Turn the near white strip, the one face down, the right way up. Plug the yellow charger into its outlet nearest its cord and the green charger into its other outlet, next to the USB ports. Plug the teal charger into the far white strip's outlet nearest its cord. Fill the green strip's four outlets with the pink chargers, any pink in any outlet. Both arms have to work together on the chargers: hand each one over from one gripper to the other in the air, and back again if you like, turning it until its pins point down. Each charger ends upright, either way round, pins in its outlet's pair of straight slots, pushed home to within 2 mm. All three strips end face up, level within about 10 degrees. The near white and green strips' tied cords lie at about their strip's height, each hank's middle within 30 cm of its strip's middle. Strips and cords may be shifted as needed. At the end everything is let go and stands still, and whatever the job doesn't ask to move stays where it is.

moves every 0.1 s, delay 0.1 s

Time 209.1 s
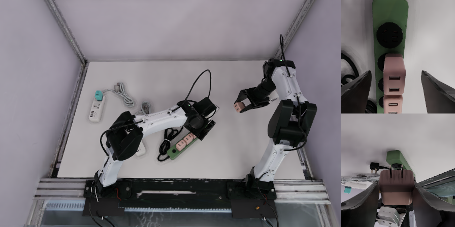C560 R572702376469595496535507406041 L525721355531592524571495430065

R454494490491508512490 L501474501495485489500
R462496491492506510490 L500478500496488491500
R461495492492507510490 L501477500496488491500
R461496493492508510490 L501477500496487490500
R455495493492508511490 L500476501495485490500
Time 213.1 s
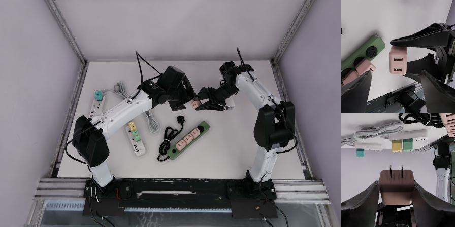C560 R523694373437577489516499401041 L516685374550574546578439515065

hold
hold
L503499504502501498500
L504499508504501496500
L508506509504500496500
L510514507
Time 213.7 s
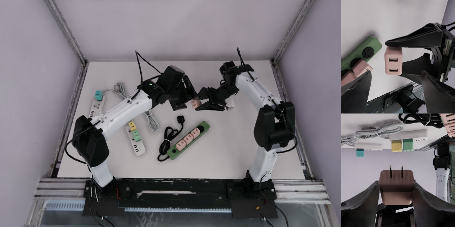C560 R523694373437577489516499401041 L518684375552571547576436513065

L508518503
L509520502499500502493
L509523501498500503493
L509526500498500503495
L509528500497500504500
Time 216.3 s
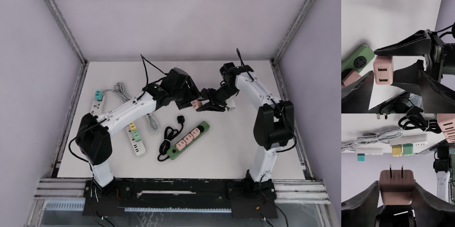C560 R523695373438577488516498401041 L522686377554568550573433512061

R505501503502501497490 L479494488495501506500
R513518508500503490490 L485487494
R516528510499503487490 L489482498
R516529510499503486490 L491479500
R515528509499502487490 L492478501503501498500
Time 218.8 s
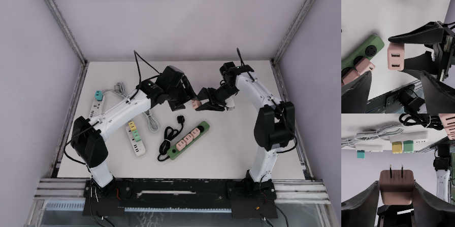C560 R524695373438578490516499401041 L516684373550573546577438514064

R499498499 L504504505502501498500
R499498499 L509507510504501495500
R500498500 L513513510503501496500
L514517509502501497500
L512514506
L511512503501500499494
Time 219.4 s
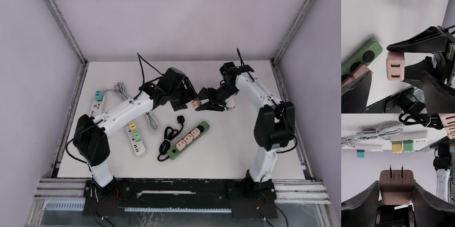C560 R523694373438578489516499401041 L518688376552571547576436513064

L511509501501500499494
L511508500501500499495
L510508500
L510508498500501500489
L509509497500501500489
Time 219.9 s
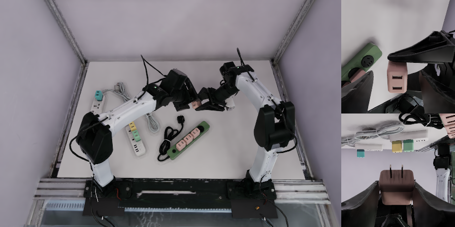C560 R523694373438577489516499401041 L521691377553571547575435513058

L509510497499501501492
L508507497
L507505497
L506502497
L505499498
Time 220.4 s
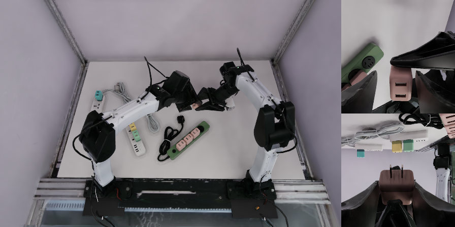C560 R523694373438577489516499401041 L522694377552572546576437513049

L505498498
L505498498
L504498498
L503498500
L501499501
L500499502
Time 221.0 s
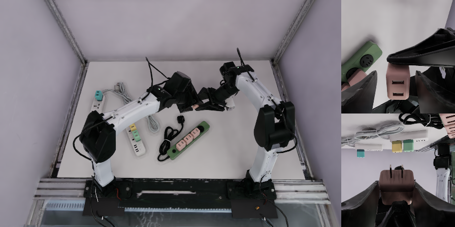C560 R523694373438577489516499401041 L523694376553572545576436513049

L499499502
hold
hold
hold
L500499501501500500460
L500500500500500500460
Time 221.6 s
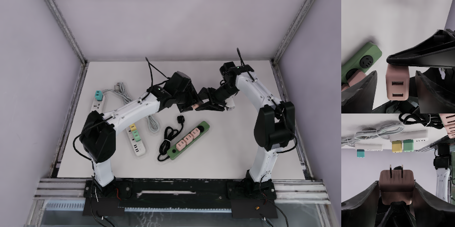C560 R523694373438577489516499401041 L523694376553572546576436513043

L500500500500500499463
L498502500500500501475
L498502500500500501475
L499502499500500501475
R500500499500500500526 L498502499
R500500500500500500526 L498502499
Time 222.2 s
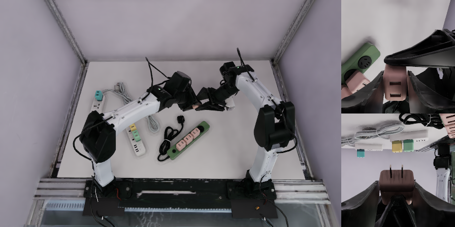C560 R523694373438577490516499401041 L524693377553571546575435512026

R500500500500500500525 L498502500
L499502499
L499502498
L499501498
L500501498
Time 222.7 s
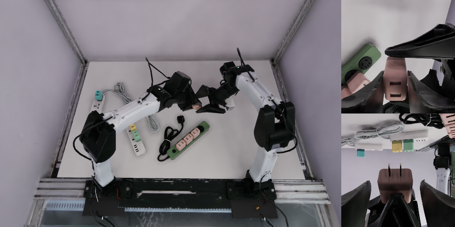C560 R523694373437577490516499401065 L523694377553571547576436513026

R512494502
R524488504
R537484506500504500500 L503501496501505503490
R544487505499507500500 L506503493502509506490
R542492501498508499500 L508504492503512508490
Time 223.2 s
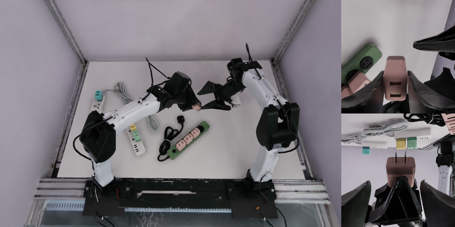C560 R531690376437577493511501401065 L523694376552572546577437511026

R541494499499509500500 L512503491504514509490
R541496499499509500500 L513500491504515510490
R540500499499509500500 L512498491504515509490
R542506498498510500500 L512499491505515510490
R542510497497510500500 L510501490504516510490
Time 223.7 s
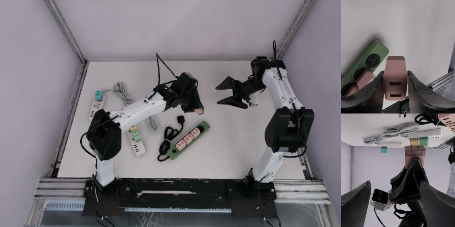C560 R548685379437577505495502400065 L526697373551576541584446497026

R540511497496510500500 L510502490504515510490
R541509498497510500500 L509503491504515511490
R541509498497510500500 L509503491504515511490
R539509497497509500500 L508502492504515510490
R540509498497509500500 L507504492504515511490
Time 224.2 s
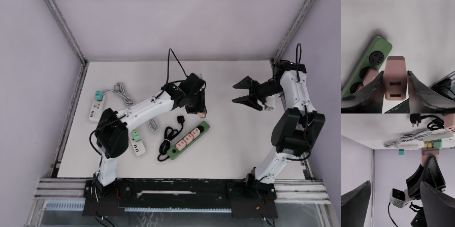C560 R566685381438577516478502403065 L530699370548580536588457478026

R540509498497509501500 L505505493505515511490
R539509499497509501500 L505504494505514511490
R541509502497510501500 L504506494505514511490
R542510504497510501500 L504506494504515512490
R541510506497510501500 L503506495504514511490
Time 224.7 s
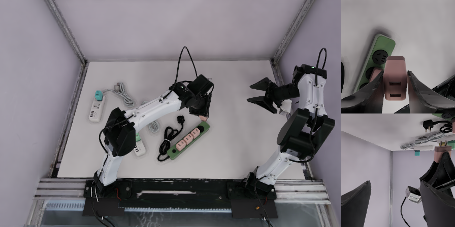C560 R582685381442577525462502407065 L533702368544584531587469461026

R541512506497509501500 L502507496504514511490
R537513505497508501500 L500507496504513510490
R532512505497507501500 L499506497504512510490
R527512504497506501500 L500504498503510508490
R519512503497504502500 L500501499503507506490
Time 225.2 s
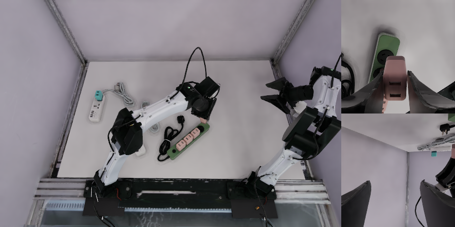C560 R597684383446577534449503414065 L534705367539587528582480446026

R511512502496502502500 L500504499503509508490
R506513501496500502500 L499507499504511509490
R502513501496500502500 L500508499504513509490
R502513501496499502500 L499507498502510508490
R502513501496499502500 L499505498502509507490
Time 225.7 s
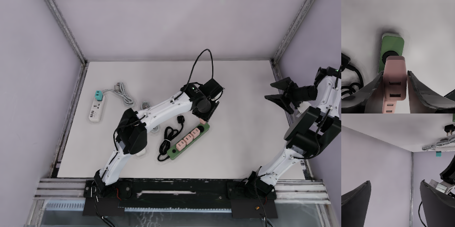C560 R601684383447577536447503415065 L534709366535590527576489436026

R501513501496499502500 L499503500503509507490
R501511501497499501500 L499505499503510508490
R501507500 L499506499503510508490
R500503499 L500505498502508507490
L498502498502505505490
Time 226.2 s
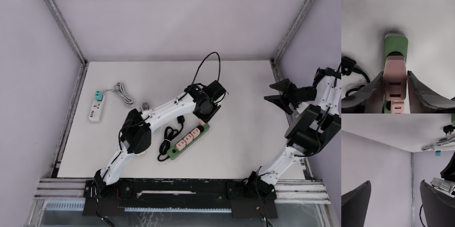C560 R601687384445577533447499415065 L534712367531591526569497428026

L499498499501502503490
L499496499
L500496499
L500496499
L501497499
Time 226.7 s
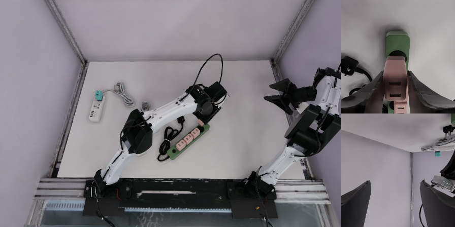C560 R601687384445577533447499415065 L533712366529592526567500426026

hold
hold
L500502500
hold
hold
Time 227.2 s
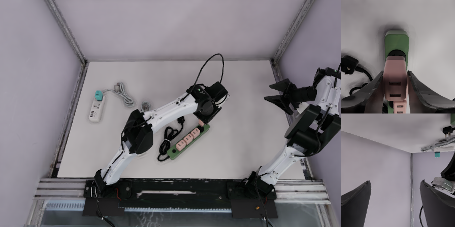C560 R601687384446577533447499415065 L533712366528592526567500425026

hold
hold
L500504498
L501509495500500500490
L500510495
L501510494
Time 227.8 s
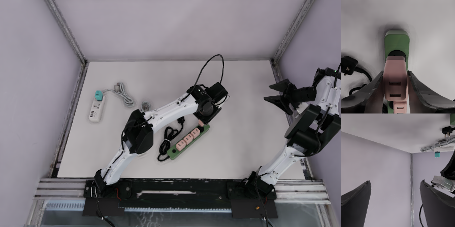C560 R601688384446577533447499415065 L533714366527593525567501425026

L503506495500501499490
L503505496
L503502496
L501504495
L499504495502500497490
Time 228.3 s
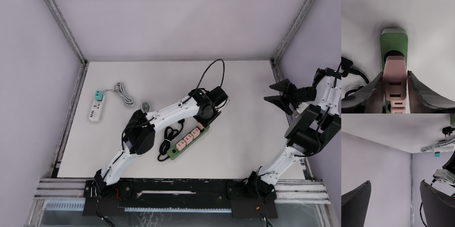C560 R601688384446577533447499415065 L533718364526594524566501425026

L500501495502500496490
L501494497503500495490
L501494498501500496490
L501494498501500497490
L501494498
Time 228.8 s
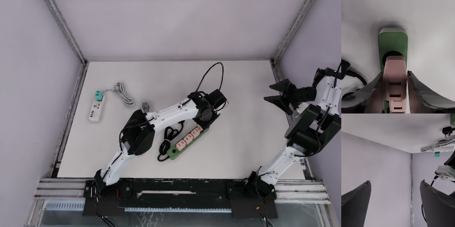C560 R601688384446577533447499415065 L532720363526593524566501424026

L501494498
L501494498
L501494498
L501494498
L501494498
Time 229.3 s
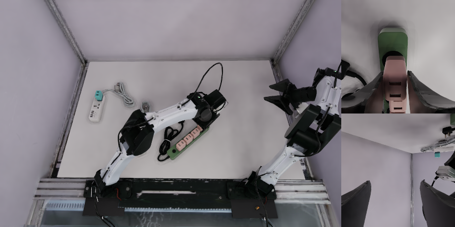C560 R601688384446577533447499415065 L532720363528593525566501424026

L501494499
L501494500
L500496501
L500497501
hold
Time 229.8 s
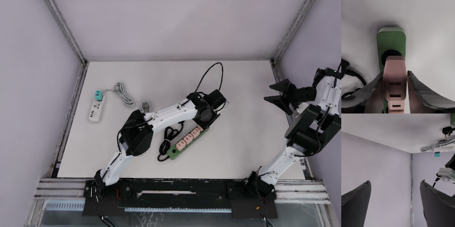C560 R601688384446577533447499415065 L533719362528592525566501424026

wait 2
L499500501499499499490
L499499502
L499501502
L500504500
L500506500498499500490
L499507501
L499509500498500501490
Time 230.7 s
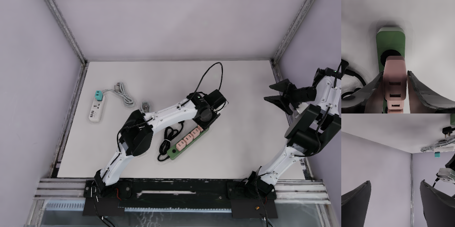C560 R601688384446577533447499415065 L533719362529592525566500425026

L499511501
L499513501498500502490
L498515501498500503490
L498515501498500502490
L498515501498500502490
L498515501498500502490
L498515501498500502490
L498515501498500502490
L499515501498500502490
L498514501498500502490
L498513501
L498511501
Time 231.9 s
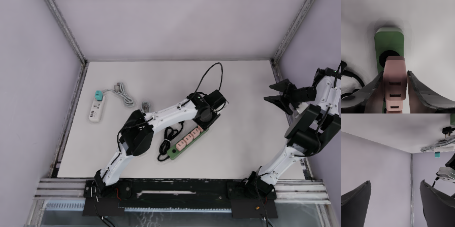C560 R601688384446577533447499415065 L533720362529593524566499425026

L498507501
L499503500
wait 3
L499505499
L499510498500501501490
L496516496499501503490
